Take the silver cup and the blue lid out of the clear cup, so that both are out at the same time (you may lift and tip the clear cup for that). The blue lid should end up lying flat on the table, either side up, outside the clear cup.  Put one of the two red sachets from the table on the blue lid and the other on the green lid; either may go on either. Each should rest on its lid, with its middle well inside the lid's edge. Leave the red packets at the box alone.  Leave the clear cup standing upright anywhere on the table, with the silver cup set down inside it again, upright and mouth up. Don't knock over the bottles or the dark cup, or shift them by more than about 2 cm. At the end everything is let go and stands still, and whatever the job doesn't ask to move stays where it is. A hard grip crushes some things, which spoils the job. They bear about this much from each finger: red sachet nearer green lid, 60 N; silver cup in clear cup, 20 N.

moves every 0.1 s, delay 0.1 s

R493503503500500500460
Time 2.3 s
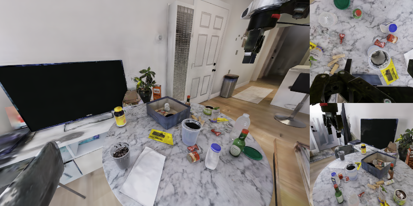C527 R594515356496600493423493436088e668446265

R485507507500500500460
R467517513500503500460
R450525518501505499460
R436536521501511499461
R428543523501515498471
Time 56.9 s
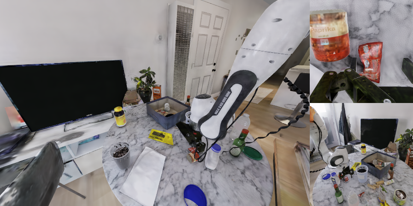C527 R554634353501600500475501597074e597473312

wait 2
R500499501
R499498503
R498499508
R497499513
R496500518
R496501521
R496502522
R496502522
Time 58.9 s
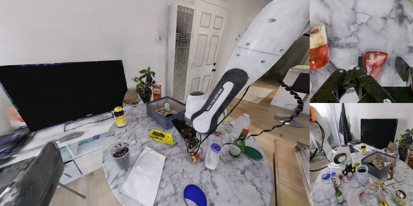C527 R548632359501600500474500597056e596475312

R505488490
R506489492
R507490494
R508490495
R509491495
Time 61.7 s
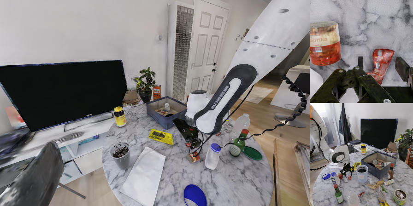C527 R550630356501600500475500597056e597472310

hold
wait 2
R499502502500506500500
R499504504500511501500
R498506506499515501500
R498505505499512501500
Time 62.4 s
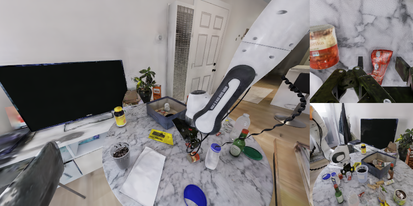C527 R549630357501600500480500598056e597472310

R498506505499511501500
R498508504499511501500
R498507503499509501500
R498508502499506501500
R499509501500504501500
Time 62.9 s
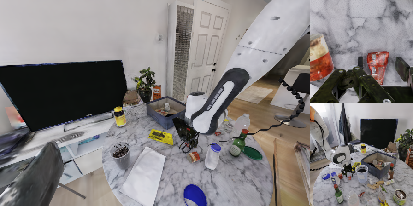C527 R549632358501600500492500600056e595474311

R499507500
R499508500
R499511500
R500500500500500500500
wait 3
R500501500500500500460
R500501499500500500460
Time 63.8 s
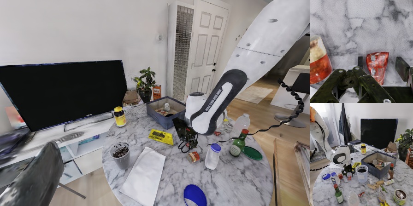C527 R549633359501600500494500600055e595475311

R500502499500500500460
R502503500500500500460
R504501500499500500465
R504501500499500500467
R504501500499500500467
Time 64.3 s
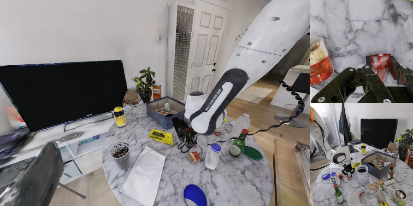C527 R548632358501600500494500600033e595475310

R504501500499500500467
R504501500
R504502500
R507495498
R510488495
R511470490499497500490
R510452484499494501490
R505439470499485502490
R502431458499476503490
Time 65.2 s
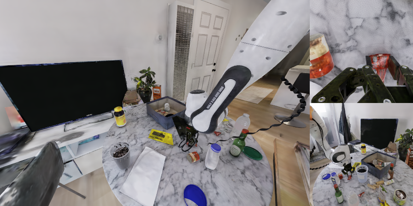C527 R548628358501600501491499600033e597472308

R501437447499468503490
R503446441499464503490
R504459438499462503490
R503468437499460503490
R502475438499459504490
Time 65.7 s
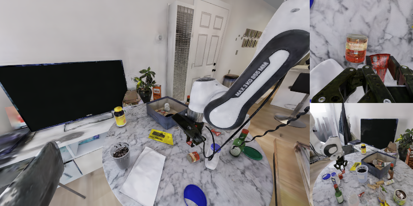C527 R543610338497600500450499587033e608458298

R501480439500459504490
R500485441501458505490
R498490442501458506490
R497496443501458506490
R495500444501459506490
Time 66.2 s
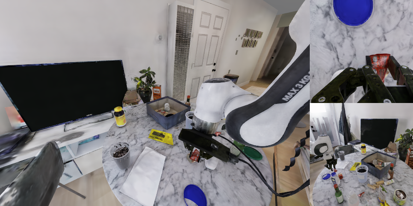C527 R540608317494600495417498555033e612455294

R493508446501461506490
R491515447501462507490
R490529452501466506490
R491541457501469505490
R494546471501478504490
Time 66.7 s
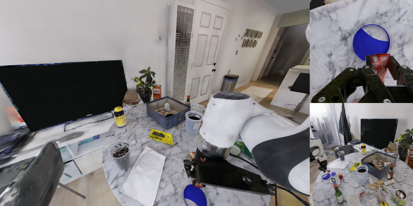C527 R536613296491599492401492511033e608457291

R494546482501485503490
R496536491500491503490
R497526495500494502490
R496513498500496502490
R495504499500496503490
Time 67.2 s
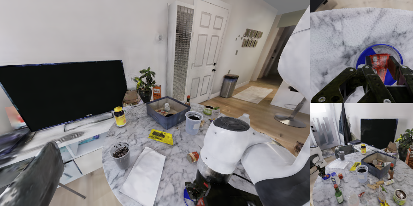C527 R537628289492599491400492498033e596466293

R495500499500497503520
R497501499500497502520
R497501499500497502520
R497500499500497502514
R497499499500498502505
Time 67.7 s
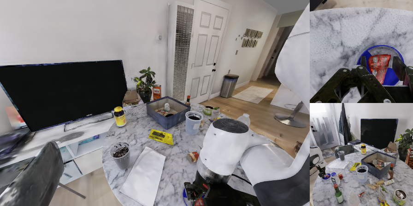C527 R537629289491599491400491496050e595467293

R498498500
R499498500
hold
hold
hold
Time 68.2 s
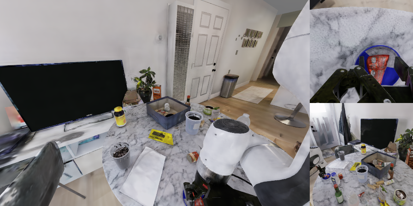C527 R536629289490599491401489495053e596467294

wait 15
R505492501
R510486501
R514467503
R516450505
R520436514500508500500
R525427521499514499500
R530431530498524499507
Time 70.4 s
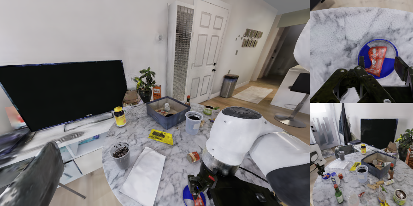C527 R539615293488599492401488499053e608458293

R533437533497530499507
R535448536497534499506
R536457536496537499500
R536465538496539499500
R536470539496541500500
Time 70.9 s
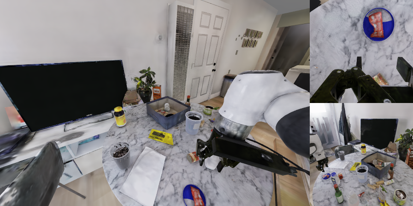C527 R549598306485599495407488534060e628447288

R535475540496542500500
R534478539495542500500
R534481540495542500500
R533482540495542500500
R533485541495543501500
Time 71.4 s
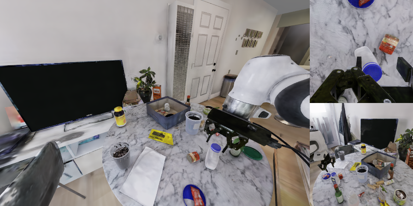C527 R562591323483599500436489576060e641444284

R532487541496543501500
R532490542496543501500
R532492542496543500500
R531495542496542500500
R530497542496542500500
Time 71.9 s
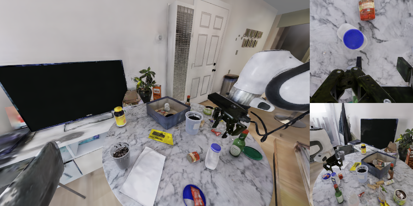C527 R574588340483598506485491599060e646444282

R530500542496542500500
R528502544496542500500
R527506545496542500500
R524509547496542501500
R522515549496542501500
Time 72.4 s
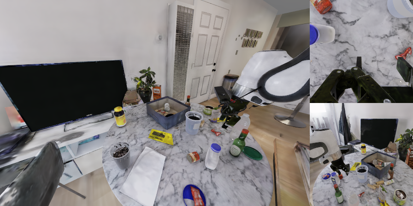C527 R589588356487598511538495592060e645444284

R520519552496542501500
R519526553495540503500
R509522540497529501500
R509526541496527505500
R502520531497520503500
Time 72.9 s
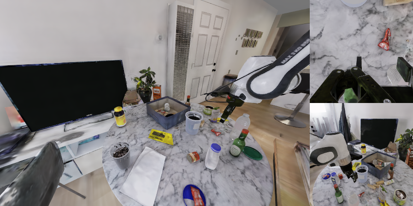C527 R600594370491599513575499566060e642445294

R498514524498514501500
R493508515500509498500
R497518522500517498500e454514512
R504530532500526498500e434523519
R510544537500529497500e421533529
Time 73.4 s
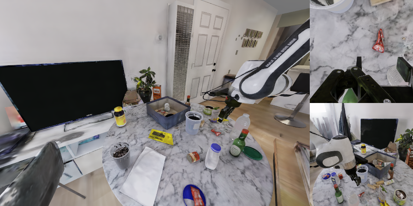C527 R602598375490599511585503553060e637448302

R516556543501528496500e414543538
R516553539503519494500e423543536
R513547528503510494500
R505532519502504496500
R498517514
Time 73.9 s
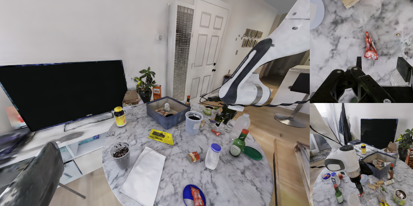C527 R608613380496599511596501528060e620456310

R496506514
R495501514
R495500513
R495500511
R496501509
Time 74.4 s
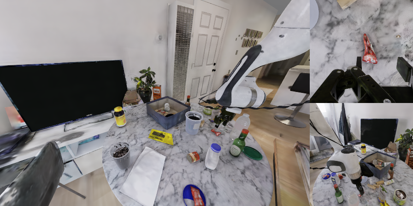C527 R608616382497599512596500528060e616459313

R498502506
R500503503
R500503501
hold
hold
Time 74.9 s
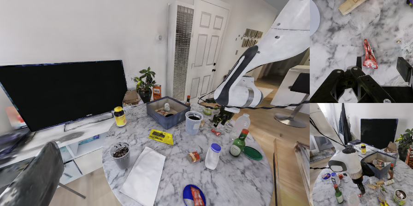C527 R607616384496599512596500528060e616460314

hold
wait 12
R497505500500499500500
R494511501
R493523501
R496534502501498499500
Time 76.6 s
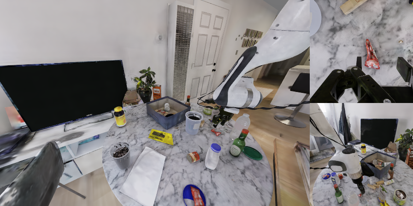C527 R606617383495599513596501528060e615461315

R501538502
R504538502
R504533501
R503528501
R502520502
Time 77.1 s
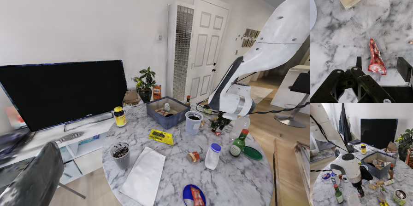C527 R605627382496599513596500529060e613467323

R501514503
R500509503499499500460
R500507503499499500460
R499506502499499500460
R500506501499499500460
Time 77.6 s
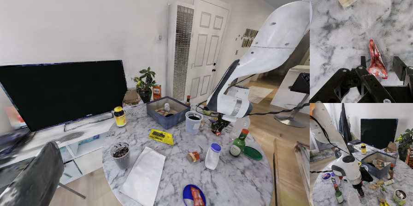C527 R606629383496599513596500529039e613469326

R500506500499499500462
R500504499499500500471
R500502499500500500480
R500501499500500500483
R500501499500500500483
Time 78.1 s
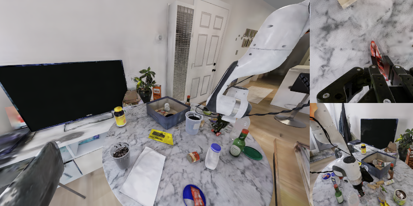C527 R606631383496599513596500530017e613470327

R500501499500500500483
hold
hold
hold
hold
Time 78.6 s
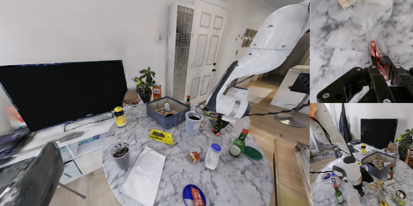C527 R605631383496599513596500530017e613470326

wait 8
R503493495
R505486492
R502468487497496501490
R500450482494492503490
R494435478485487511490
R489424474478485519490
R493422473472483525490
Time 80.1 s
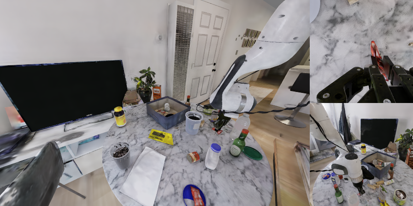C527 R605623381493600505592505540017e615464321

R499423474470481529490
R504427476472478531490
R507432479475476532490
R511436480486471528490
R515438479496468525490
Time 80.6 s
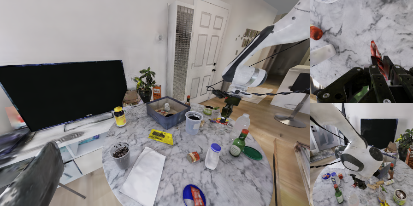C527 R604600374461585466568552552017e633454316

R518441477507465522490
R521440476513464520490
R525442475517463520490
R529445472518463521490
R534452469519463522490
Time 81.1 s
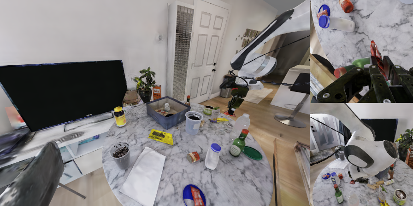C527 R609583372456578456521557580017e641450312

R537459468519462522490
R539467468520462522490
R539472468520461522490
R540479468520461522490
R540484468520460522490
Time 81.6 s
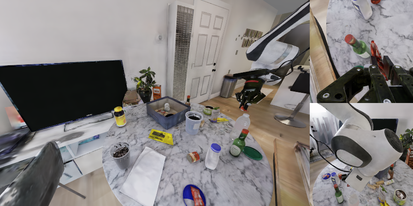C527 R622572367455578457465529589017e651446301

R540491468520460522490
R540497467520460522490
R538506467519461522490
R537513467519461522490
R533525467518463521490
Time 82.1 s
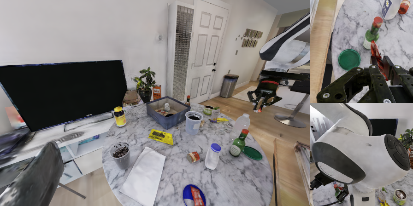C527 R635573361455578456422489561017e656445297

R530536469518465519490
R523551471520473509490
R516562472522482502490
R503567472524491495490
R491567472525498493490
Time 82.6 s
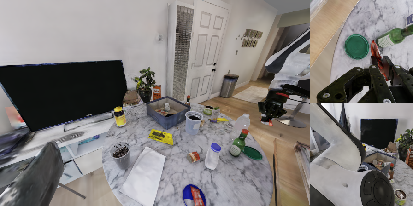C527 R646590354458583463409464523016e655446300

R483557473518500494490
R481548474511500496490
R486536479504499497490
R492529484501499497490
R497518490
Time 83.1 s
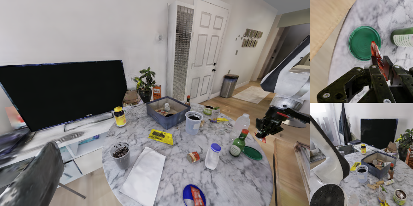C527 R640609347462591481408464515016e649447305

R499510494
R500503499
hold
R498498501
R498497500
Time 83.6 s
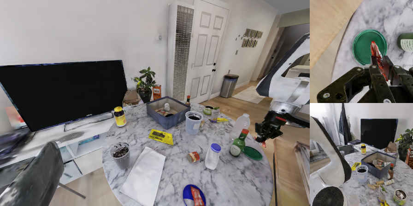C527 R640613345464591480407467515016e644449310

R498497499
R498497499
R498497499
R499497499
R499498499
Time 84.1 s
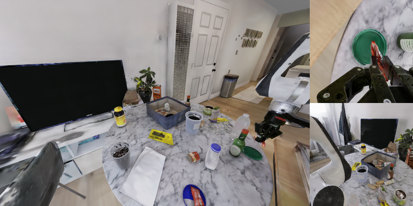C527 R640613346464591480407467514016e643449310

R498498499
R498498498
R498498498
R499499498
R500499498
